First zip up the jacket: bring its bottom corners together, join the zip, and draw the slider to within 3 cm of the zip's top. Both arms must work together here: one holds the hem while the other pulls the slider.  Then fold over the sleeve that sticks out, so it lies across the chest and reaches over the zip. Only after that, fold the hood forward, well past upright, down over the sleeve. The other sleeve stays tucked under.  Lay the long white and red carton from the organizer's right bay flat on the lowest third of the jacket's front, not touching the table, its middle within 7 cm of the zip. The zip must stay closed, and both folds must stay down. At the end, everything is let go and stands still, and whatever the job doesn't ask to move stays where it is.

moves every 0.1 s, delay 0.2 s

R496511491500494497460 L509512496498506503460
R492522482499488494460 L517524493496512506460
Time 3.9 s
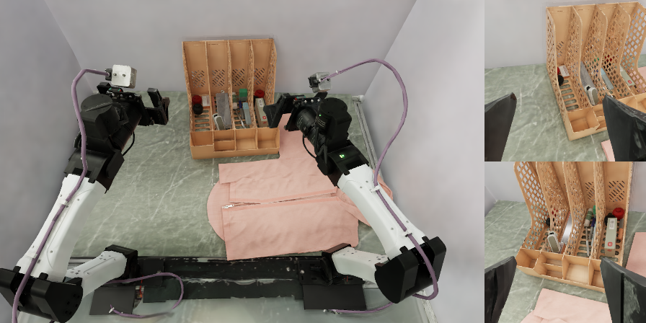C559 R532656388457514589588529538087 L445645382518508598598490483088

R492524480500487493460 L519527492496513507460
R490521476502484492471 L524530489496517508471
R490517473504482492476 L527528486497520508476
R491514476504484493489 L525522487499518507488
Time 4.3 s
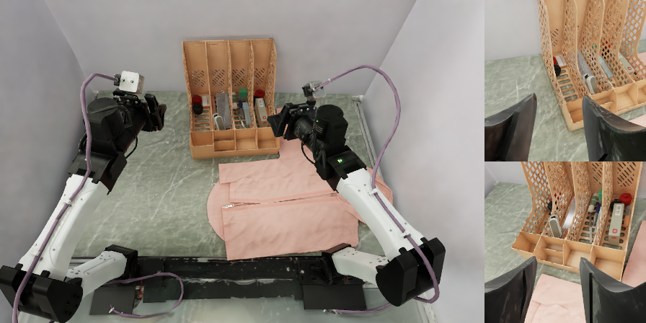C559 R531664384451520584586527544038 L447653382524514596597492477039

R490517475504482492500 L527524486498520508500
R489519474503481491500 L529525485498521508500
R491518477503483492500 L525522487499519507500
R490522475502482491500 L527528486497520508500
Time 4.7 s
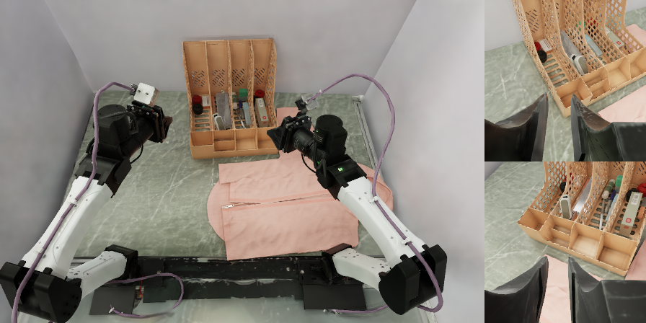C559 R528671377440524576580521556020 L453662379537521590593497462021

R489524473503481491500 L528532486497521509500
R491521476503483492500 L525528488497519508500
R489524473502481491500 L527534488496520509500
R488524471502480491500 L527535487496521509500
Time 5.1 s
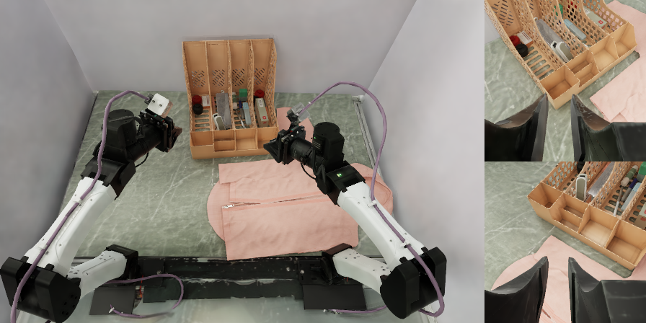C559 R526678372432529567573516567020 L459668376549526584586502449021

R489520474502481492500 L525529488496519507500
R488525470502480492500 L526533486495520508500
R488526469502479491500 L526534486495521508500
R489523472502481492500 L524530487497519507500
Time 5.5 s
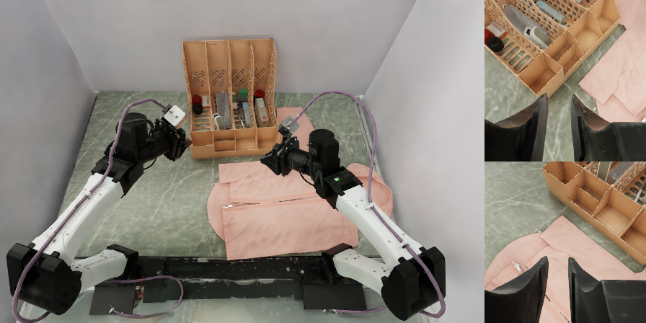C559 R523687365425536556563511577020 L466678374559535573576505435021

R488525471501480492500 L525534485496520508500
R489527471501480492500 L525535484495521508500
R490526473501482492500 L523529486496519507500
R489531471500481491500 L524532485495520507500
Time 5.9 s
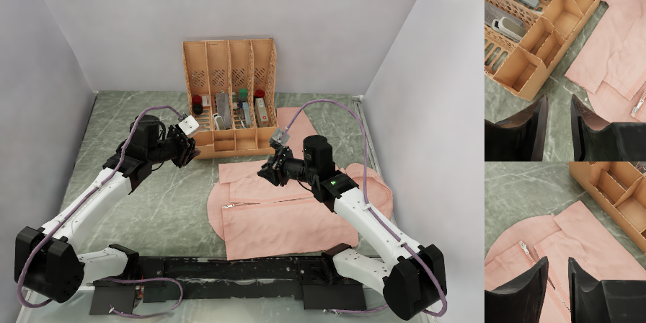C559 R520695357420542542549506587020 L473688372568544559563507423021

R489532470500480491500 L525532484496521507500
R490528474499482492500 L523525486497519506500
R491531472499481492500 L525527486496520506500
R490532471499480491500 L525526486496521506500
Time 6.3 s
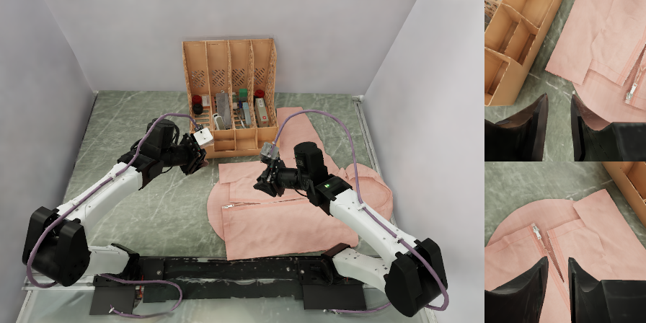C559 R517703350418549529535502594020 L479700369572553544549507413021

R491528473499482493500 L524518489498519504500
R491529471499481492500 L525518489498519504500
R493527473499482493500 L524515490498519503500
R492526473499482493500 L525514492498518503500
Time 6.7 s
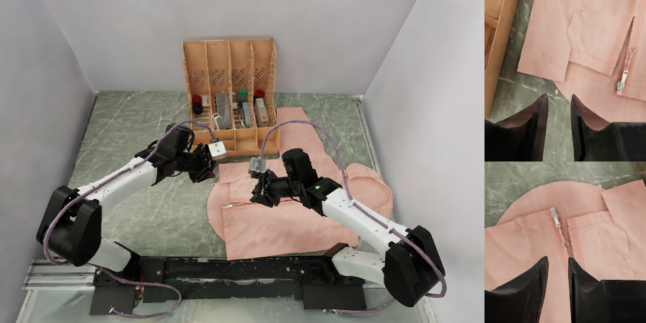C559 R514712343419557516520501598020 L485711365573562529534504406021

R495520478498486495500 L519508493498514501500
R496517481498488496500 L516506493498513501500
R497513483499489497500 L514503493499512500500
R496514482498489497500 L516503495499511500500
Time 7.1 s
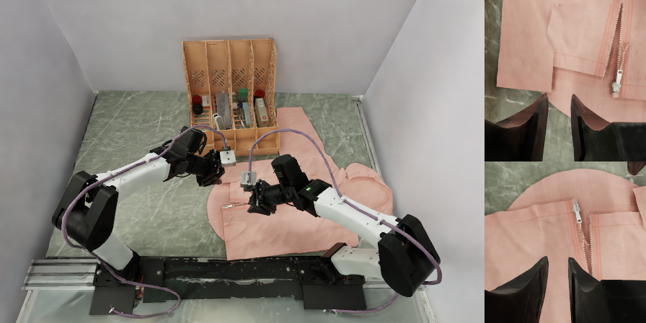C559 R513719337422563505506500600020 L490718363572567517521503402021

R497514482498490497500 L515504493498511500500
R498512485498491497500 L513502493498509499500
R498510486498492498500 L512500495498509499500
R498509487498493498500 L512499495498508499500
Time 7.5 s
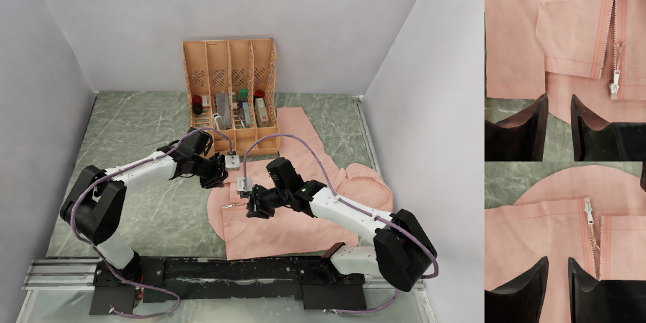C559 R512722335424565500500499600020 L493721362571569512514502401021

R498509487498493498500 L513499495498508499500
R498509487498493498500 L512500495498508498500
R499507489498495499500 L509498495498506498500
R500505491498496499500 L508495497498505497500
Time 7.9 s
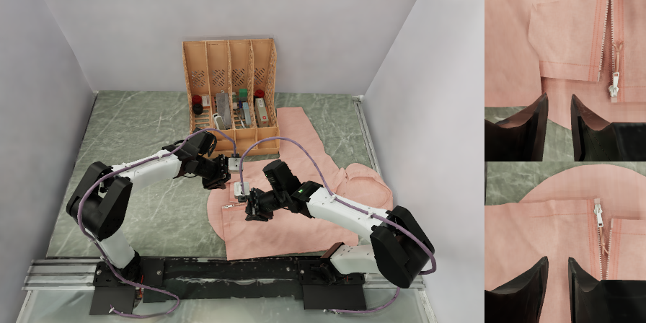C559 R511724332425567496494500600020 L495724362570571507509502400021

R501503493498497500500 L508492497498504497500
R500502494498497500500 L508492498498504497500
R500502494498497500500 L508492497498504497500
R500502494498497500500 L507493497498504497500
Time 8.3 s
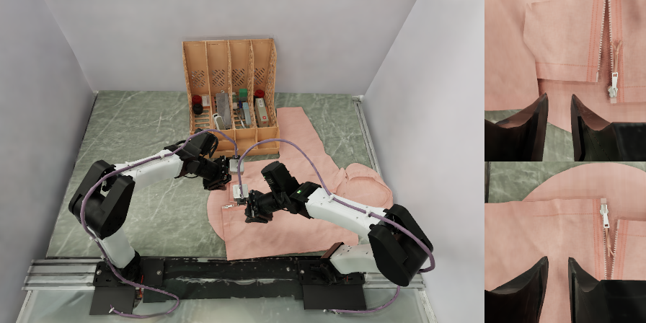C559 R511725331426567495493500600020 L495725361569572506507501400021

R500502494498497500500 L506494497499503497500
R500501495498498500500 L504496497499502498500
R500500496 L502499498
R500500497
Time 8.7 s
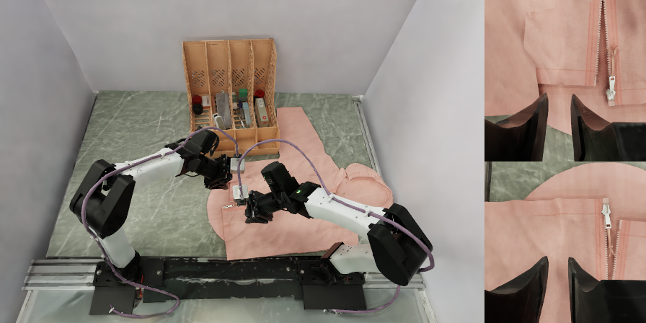C559 R511726331426567493491500600020 L497723361571570504505500400021

hold
hold
hold
hold
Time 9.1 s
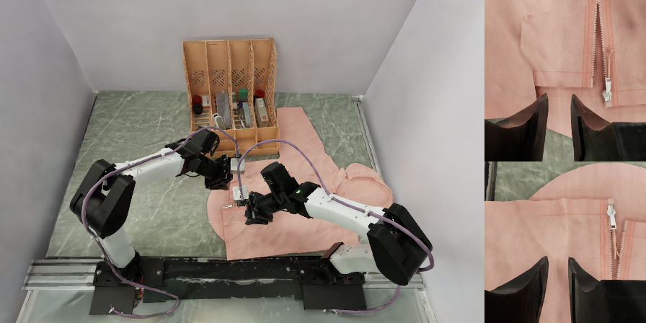C559 R511726330427567491490502599020 L497723360572570502504499400021

R490505502 L507505505500501500500
R483509504500499500500 L513509509
R477512506 L516512511500502500500
R477508511 L516511509501503500500
R476500515504503503500 L514506510502502499500
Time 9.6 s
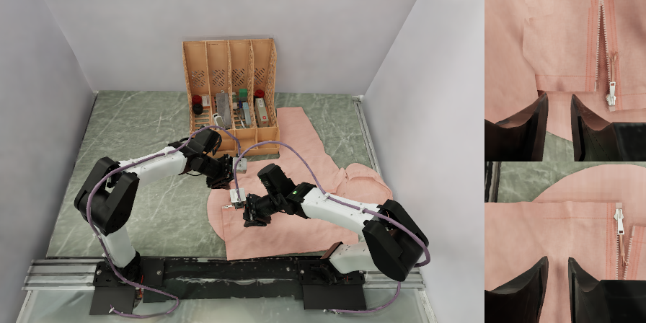C559 R509728328428568489488503599020 L498724361571570501503499400021

R480496517505503504500 L511503509503501498500
R484496518506504504500 L507503507503501498500
R487496518506504504500 L505504505503500498500
R489498516505504504500 L504505504503500498500
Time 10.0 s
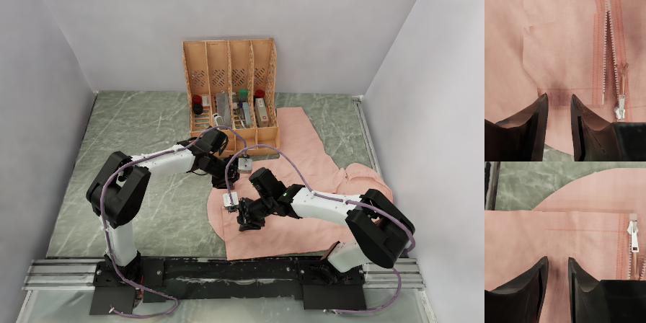C559 R505734327429569484485507599020 L502728363570571498501497400021

R491501514505504503500 L503506504503500498500
R493504512504504502500 L502508502
R496503511503504501500 L500509500
R497502510503504501500 L499508499
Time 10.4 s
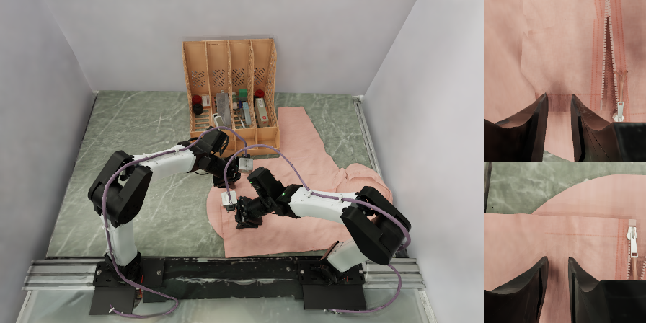C559 R503734329428568486485504599020 L503728365571570500501499400021

R498500509503504500500 L498508497
R499501508502504500500 L498508497
R499501508502504500500 L498508496
R499501508502504500500 L498508496
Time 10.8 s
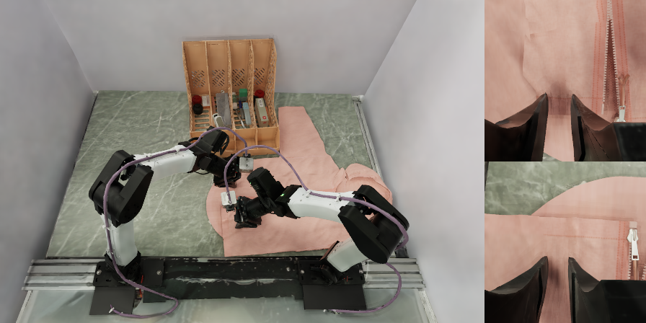C559 R503735329427567487485503599020 L504729365572570501501500400021

R499500507502503500500 L498507496
R500500506502503500500 L499504498
R500500504
R500500502
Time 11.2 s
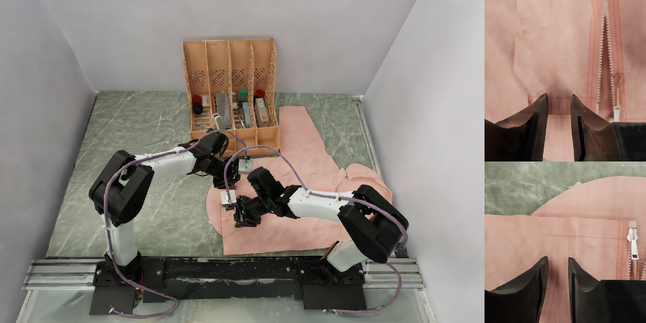C559 R502735331426567489487502599020 L503730364572570500501500400021

hold
hold
R501500499499499499479 L499500499499500501491
R501499499499499499479 L499500500499500500491
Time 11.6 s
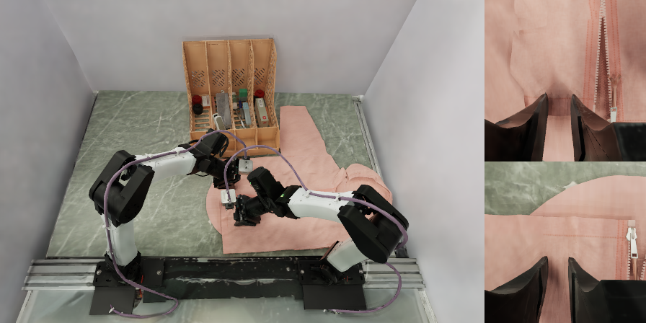C559 R502735331426567491489501599021 L503730365572570501501500400021

R501499499499499499487 L499500495499496500494
R500499498499499499494 L499500492499493500500
R500499498499499499495 L499500491499492500500
R500499498499499499495 L497494495501491500500
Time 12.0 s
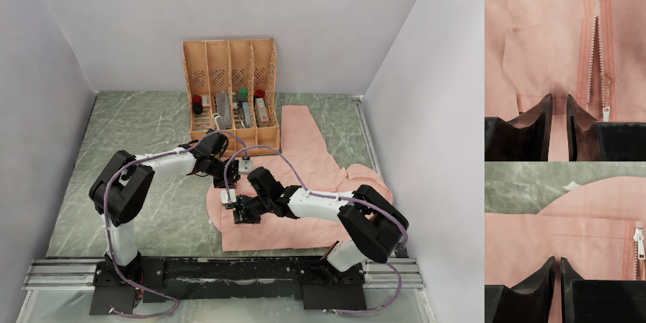C559 R502735332426567491489501599006 L503731364572570501501500400013

L494494494500492501500
L492494492499492501500
L491494493498493502500
L492494492498493502500
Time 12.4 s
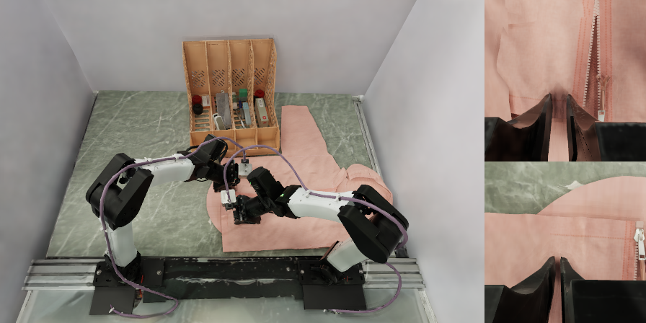C559 R502735331427567490488502599006 L503732362573569505506501400013

R499499502 L494495492498493502500
R499499502 L494496493499494502488
R499499502 L495496494499495502488
R499499502 L496496497499496502493
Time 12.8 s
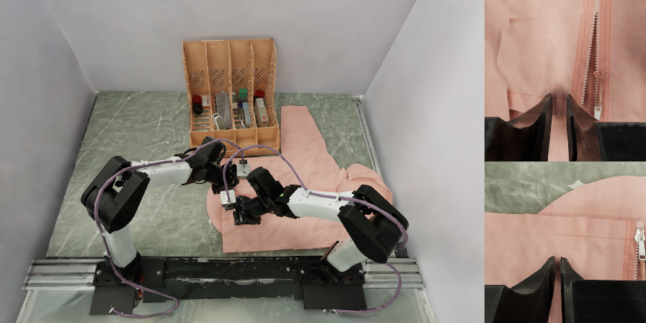C559 R502735330427568489488503599006 L502732361572569508510501400010

R499499502 L496495500499496502500
R499499502 L496495499500497502500
R499499502 L496495500500497502500
R499499502 L496495499500497501500
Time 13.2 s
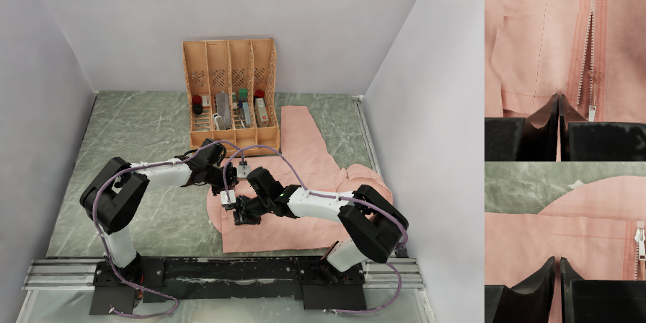C559 R503735330427568489488503599006 L502732360572569508511500401000

R499499502 L496495500
R499499502 L498497501
R499499502 L499498502
R499499502 L500500502
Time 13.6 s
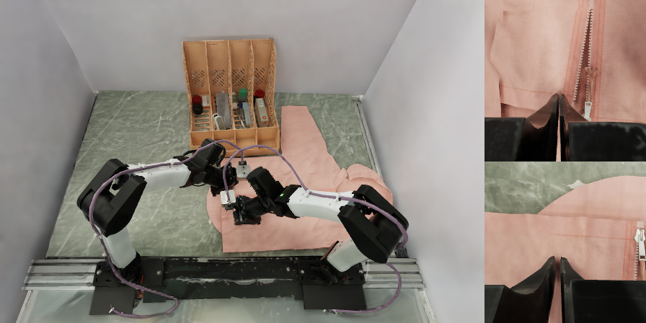C559 R503735330427568489488503599006 L501731359571570509513499401000

L500500502
L500500502
hold
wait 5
L502499501
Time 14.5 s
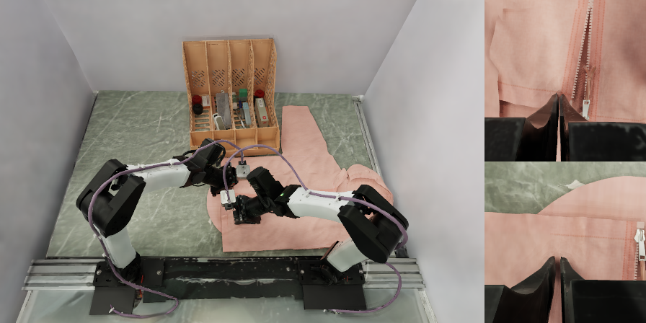C559 R502735331427568490488502599006 L501731359571570509514499401000

L502499501
L502499501
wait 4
L500492501500500500514
L500484502500500500512
L497482510500505500518
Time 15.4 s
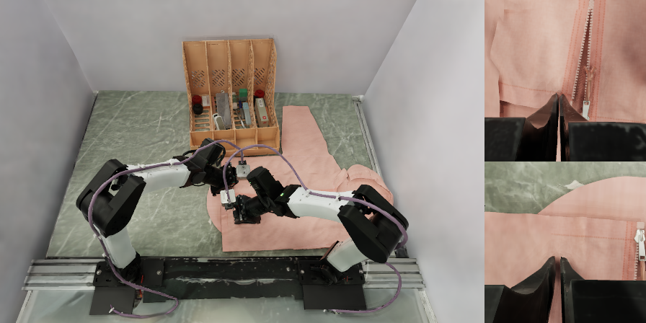C559 R502735331427568490488502599006 L501731359571570510514500401000

L496480516500508500507
L496481521500510499506
L494492516498510500500
L493504505495510502500
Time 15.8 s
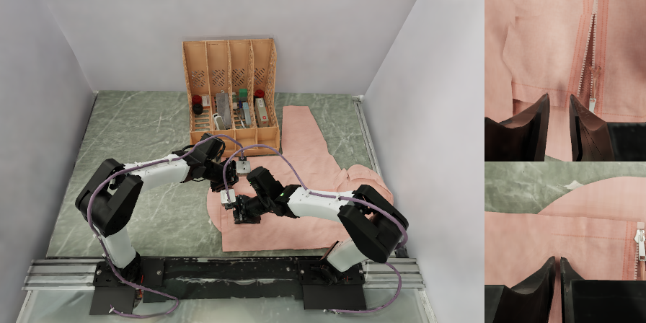C559 R502735331427568490488502599006 L501727361571570509511501401018

L493508500494510503500
L494505500495509502500
L495501503496508501500
L495500504496507500500
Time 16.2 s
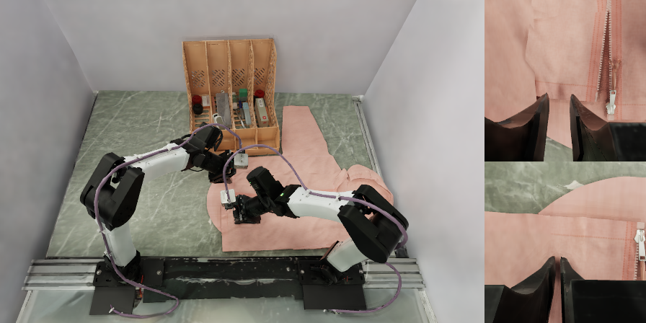C559 R502735331427568490488502599006 L499725368572569504503503400020

L496501503495506500500
L497502501495505500500
L498503498495504500500
L499503495495503500500
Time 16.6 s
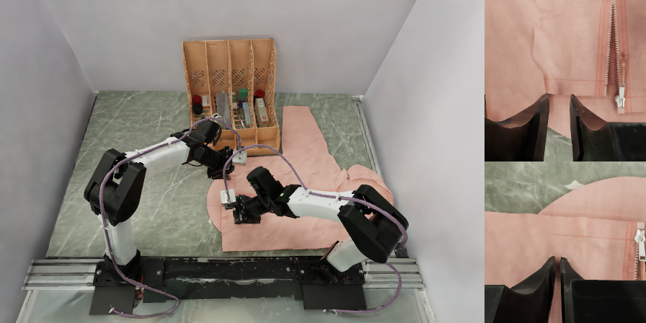C559 R502735331427568490488502599006 L498724370572570501498504400020

L499502495495502500500
L499501497496501500500
L500501497496501500500
L500501498496501500500
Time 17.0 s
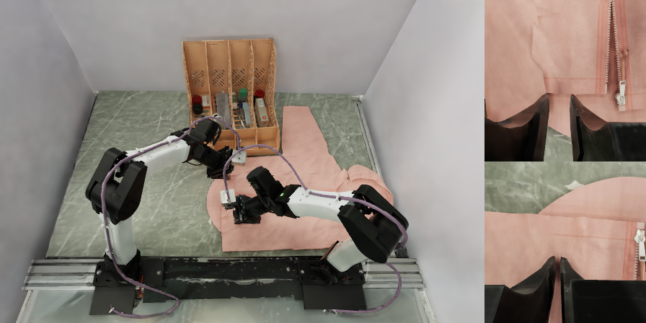C559 R502735331427568490488502599006 L498724370572570499496503400020

L499501498
L499501499
hold
hold
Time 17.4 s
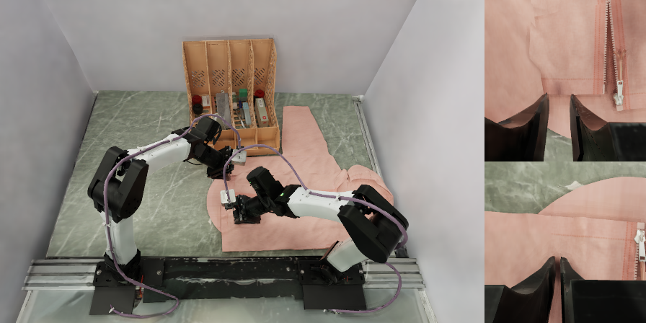C559 R502735331427568490488502599006 L498725370572570496495500400020

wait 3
L506504502
L510507502501501500500
L513509503
L513507503
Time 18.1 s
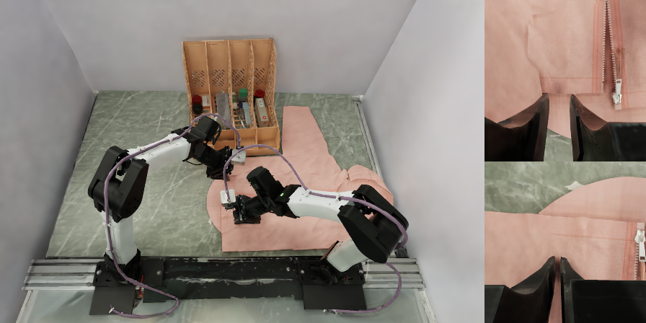C559 R502735331427568490488502599006 L498725370572570495495499400020

L513503503
L510502504
L508504504
L506504504
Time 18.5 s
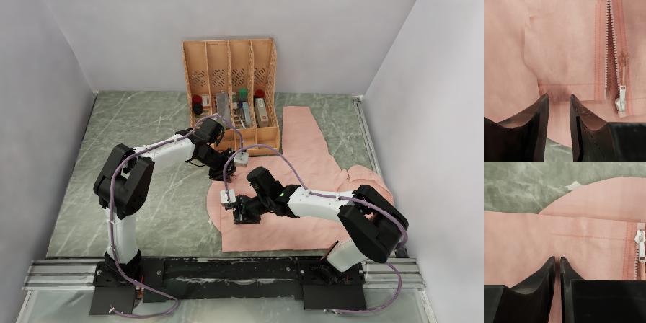C559 R502735331427568490488502599006 L500728370571570494494498400020

L505506503
L504508501
L504508500
L503507499
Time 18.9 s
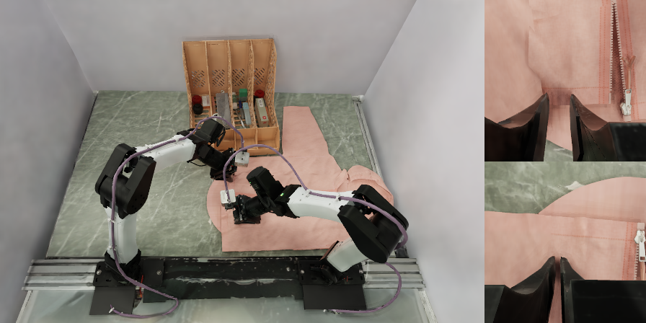C559 R502735331427568490488502599006 L501729371572570495493499400020

L502506498
L502506497
L501506496
L501506496
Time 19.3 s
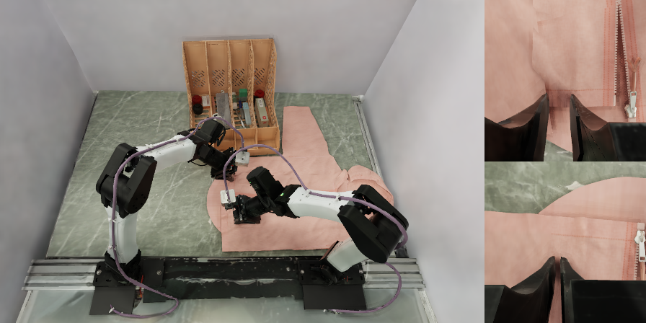C559 R502735331427568490488502599005 L501729372572569495494500400020

L499506496
L498504499
L498503501
L498501501
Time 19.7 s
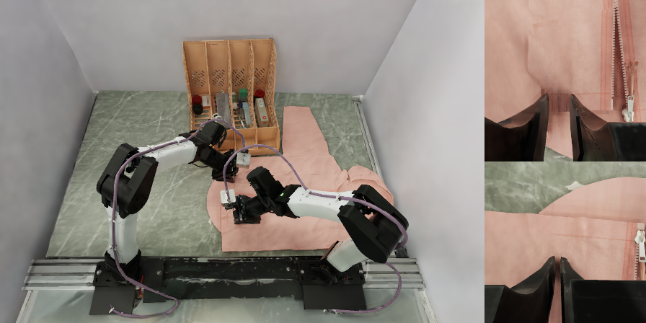C559 R502735331427568490488502599005 L502730370572569495494499400020

L498501501
L498501500
hold
hold
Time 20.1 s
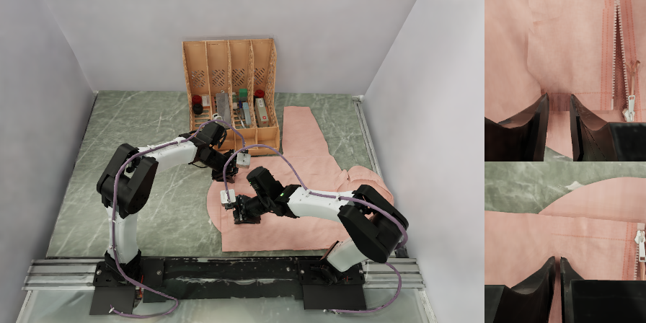C559 R502735331427568490488502599005 L502731371572569496494500400020

hold
L500500500500501500493
L500500500500501500493
L500500500500501500494
hold
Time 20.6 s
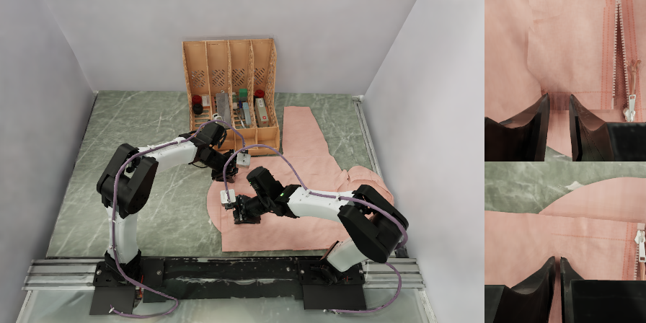C559 R502735331427568490488502599005 L502731371572570496494500400016

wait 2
L500499496500497500500
L500499493500494500500
L500499492500493500500
L499496491500492500500
L497497489499491501500
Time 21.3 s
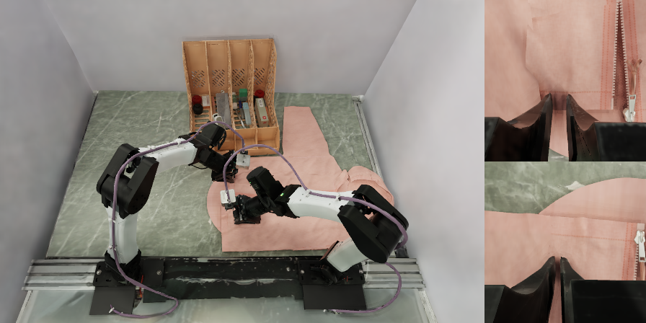C559 R502735331427568490488502599005 L502732370572570496495499400013

L496497488498492501500
L496497487497493501500
L497496488497494500500
L499494493499496500488
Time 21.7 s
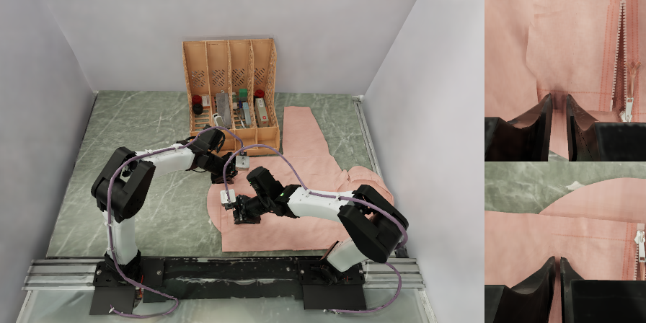C559 R502735331427568490488502599005 L501732369572570502502501400013

L500494495500497500488
L500494497501498500494
L499494497501498500494
L499494497501498500494
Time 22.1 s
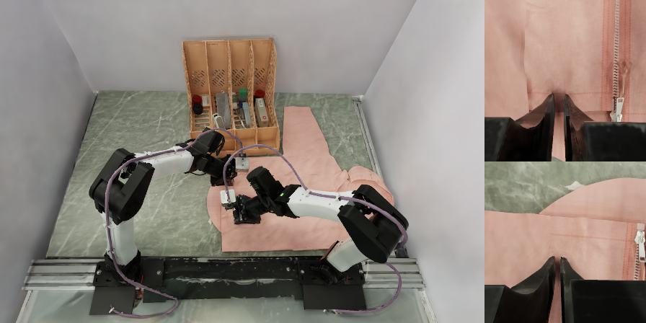C559 R502735331427568490488502599005 L500732367572570503505499400007

L499494497
L500494497
L500494498
L501495499
L501496499
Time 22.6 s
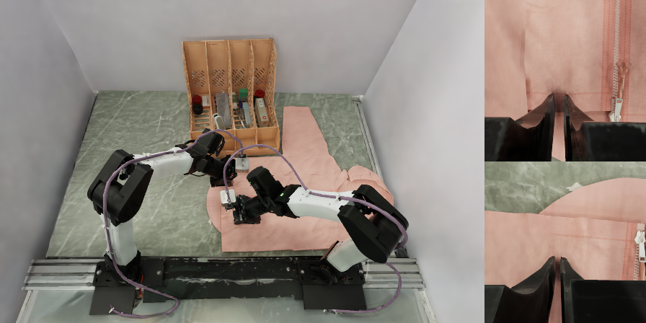C559 R502735331427567489487502599005 L500732367571570504507500400007

R501502500 L501496499
R501501500 L502497499
L502497499
R502502500 L502498499
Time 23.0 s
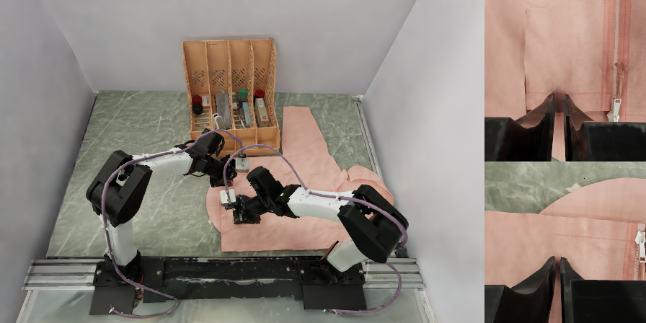C559 R502734331426567490487502599005 L500731366571571505508500400007

R501501500 L502498499
R501501499 L502498499
R501501499 L502498499
R501501499 L502498499
R501501499 L501499499
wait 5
L499499499
L497499498
R501500500 L494497498
L491496498
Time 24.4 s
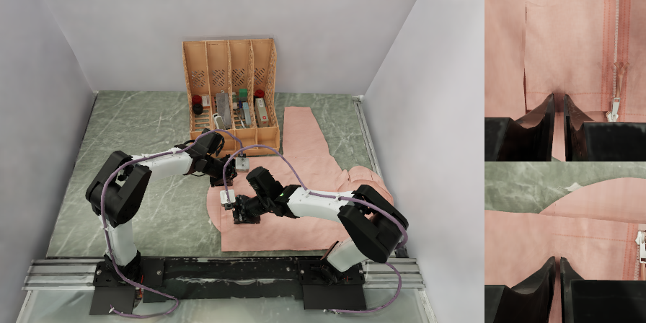C559 R502735331427567490488501599005 L500731366571570505507500400007

L488497498
L486500497
L484503497
L485505497
